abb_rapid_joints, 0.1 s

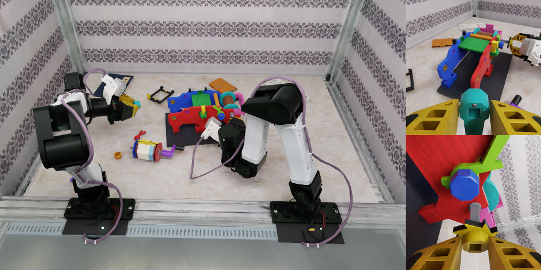R joints 58 114 24 80 64 -61, 304 -105 83, 99 -11 -8, 4 -34 94, 21. L joints 17 64 38 -26 70 52, 269 225 188, 49 -82 -29, -86 -51 -2, 24. Camera -534 -14 820, 73 2 -69, 2 -100 0
T_ROB_R: MoveAbsJ [58.0,114.1,23.6,80.1,63.8,-60.7], vmax, fine, tool0;
T_ROB_R: g_MoveTo 21.0;
T_ROB_L: MoveAbsJ [17.1,64.1,37.6,-25.6,69.6,51.9], vmax, fine, tool0;
T_ROB_L: g_MoveTo 23.7;

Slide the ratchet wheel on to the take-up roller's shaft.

T_ROB_R: MoveAbsJ [56.8,115.7,24.6,82.2,62.5,-60.5], vmax, fine, tool0;
T_ROB_R: g_MoveTo 0.0;
T_ROB_L: g_MoveTo 0.0;
